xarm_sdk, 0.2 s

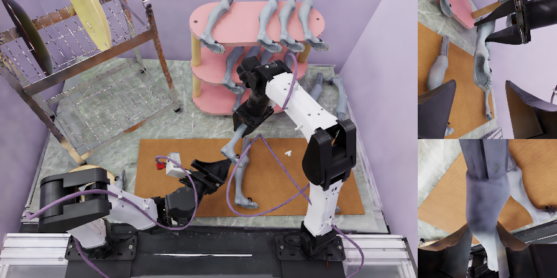R 325 -105 152, 7 6 -100, -71 -70 -9, 29. L 197 -36 162, 91 -40 -5, -12 -38 92, 67. Camera -184 19 944, 52 -2 -86, 0 -100 3
right.set_servo_cartesian([324.9, -105.4, 151.6, -174.7, -0.7, -45.3])
right.set_gripper_position(281)
left.set_servo_cartesian([197.1, -35.7, 162.4, 92.8, -23.5, 65.2])
left.set_gripper_position(654)

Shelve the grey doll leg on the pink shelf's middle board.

right.set_servo_cartesian([324.9, -105.4, 151.6, -174.8, -0.6, -45.2])
right.set_gripper_position(3)
left.set_servo_cartesian([214.2, -44.3, 162.8, 92.1, -23.3, 64.0])
left.set_gripper_position(659)
